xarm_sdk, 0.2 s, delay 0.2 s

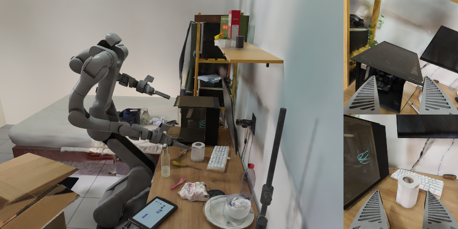R 440 -26 110, 85 37 -37, 40 -92 1, 119. L 300 261 327, 93 1 -37, 14 -93 33, 119. Camera 522 -1544 862, -10 93 -34, 99 11 0
right.set_servo_cartesian([440.0, -25.9, 109.7, 178.8, -68.4, 24.6])
right.set_gripper_position(841)
left.set_servo_cartesian([300.0, 260.6, 327.5, 138.4, -60.6, 46.3])
left.set_gripper_position(843)

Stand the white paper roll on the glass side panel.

right.set_servo_cartesian([484.0, -26.5, 83.6, 180.6, -68.1, 19.9])
